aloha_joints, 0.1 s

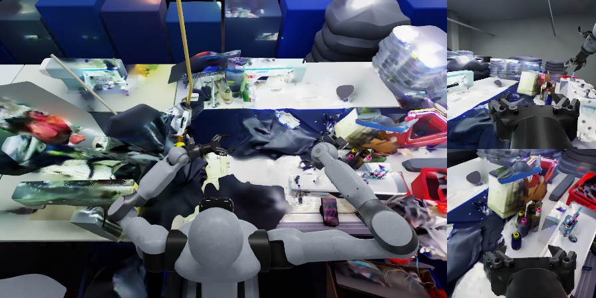R joints -60 -34 23 112 163 -7 62, 437 -582 311, 36 -59 -73, -80 -59 7, 90. L joints 17 -49 16 -99 -61 17 27, 543 -76 304, 32 -95 -4, -94 -32 10, 90. Camera -144 -17 1298, 54 0 -84, -1 -100 0
[0.290, -0.858, 0.283, -1.723, -1.062, 0.303, 0.475, 1.00, -1.041, -0.600, 0.406, 1.947, 2.848, -0.115, 1.086, 1.00]

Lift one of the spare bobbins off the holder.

[0.237, -0.926, 0.318, -1.647, -1.042, 0.285, 0.586, 1.00, -1.007, -0.518, 0.405, 1.945, 2.806, -0.052, 1.220, 1.00]
